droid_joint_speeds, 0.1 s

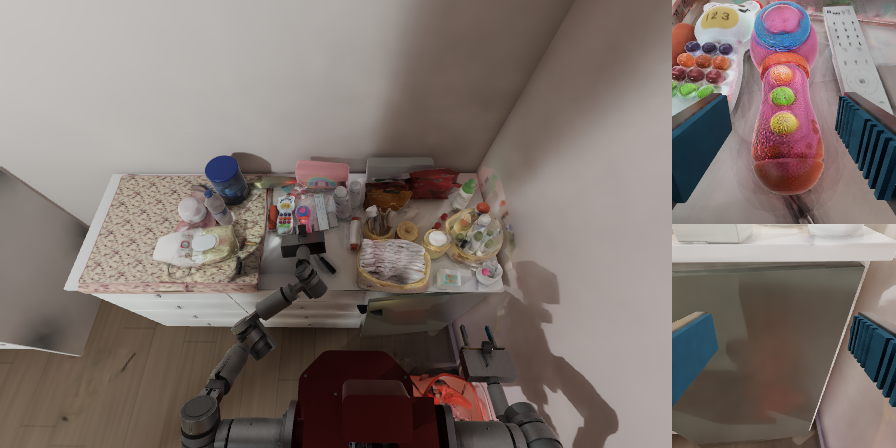R joints 48 -93 81 123 -34 -12 -153, 292 -390 -12, 94 0 -34, 0 -100 -1, 74. L joints -132 -95 145 -83 14 86 -62, 634 202 62, 78 11 -62, 13 -99 0, 59. Camera 76 50 1128, 48 3 -88, 1 -100 -2

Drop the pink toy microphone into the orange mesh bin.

[0.00, 0.00, 0.00, 0.00, 0.00, 0.00, 0.00, 0.00, 0.01, -0.02, -0.01, 0.10, 0.04, -0.08, -0.04, 0.21]
